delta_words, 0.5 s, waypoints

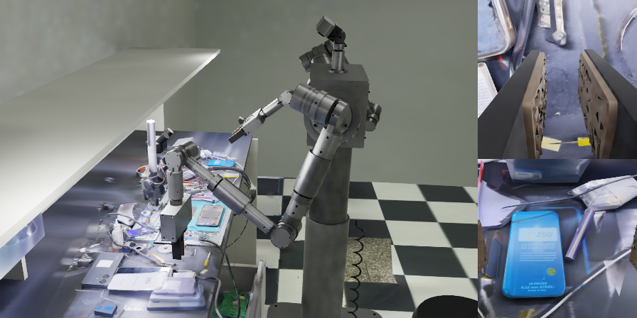R -23 715 2245, -76 63 13, 16 0 99, 78. L -179 798 1376, 0 100 0, 22 0 98, 16. Camera 843, 0 34 94, 100 0 0

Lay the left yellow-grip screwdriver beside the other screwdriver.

R right 0 L left 2 down 14 away 1 tipaway 0 close 1
